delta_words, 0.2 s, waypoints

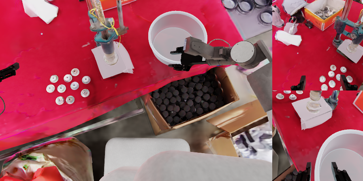R 139 793 355, -74 64 22, 16 -16 98, 42. L -367 588 257, 34 58 74, 91 -2 -41, 70. Camera 879, 0 96 28, 100 0 0

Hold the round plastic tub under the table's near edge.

R left 2 down 12 near 3 tipaway 0 close 42
